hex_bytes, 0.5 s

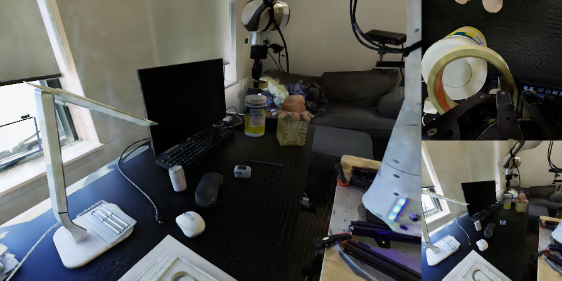R 206 198 1014, -2 100 0, -38 -1 -92, 10. Camera 482, -2 43 90, 100 4 0

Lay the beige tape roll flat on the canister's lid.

7CA781941800800800FEF
